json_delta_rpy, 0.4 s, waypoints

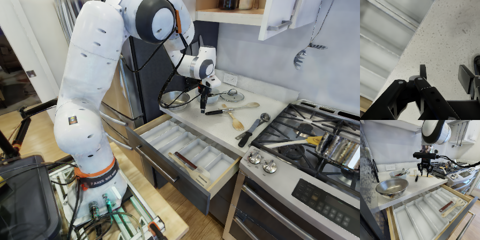R 614 82 95, -1 1 -100, 81 59 0, 47. Camera -41 -505 637, 52 63 -58, 76 -64 -2

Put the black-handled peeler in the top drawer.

{"arm": {"position": {"x": 69.2, "y": 8.3, "z": 0.1}, "rotation": {"roll": 0.5, "pitch": 0.5, "yaw": 10.7}, "grip": 0.60}}
